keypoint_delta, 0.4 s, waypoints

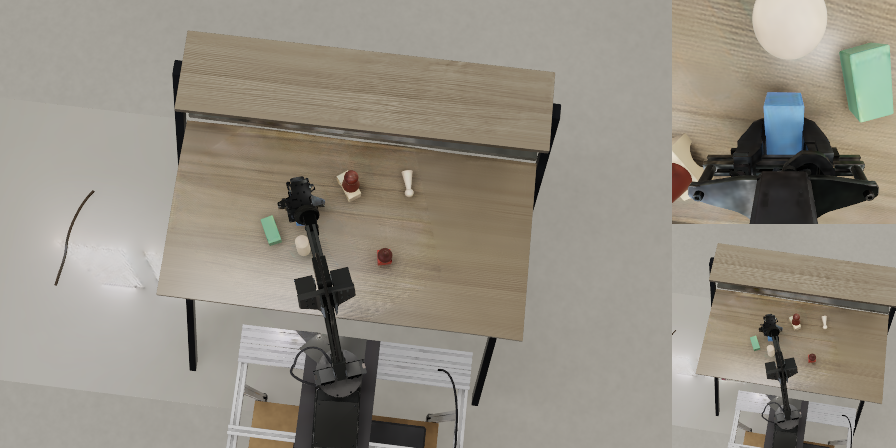R -74 1976 471, 0 100 -3, -100 0 -5, 27. Camera 2019, 0 98 22, 100 0 0

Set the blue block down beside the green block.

R510515507489500504511500503
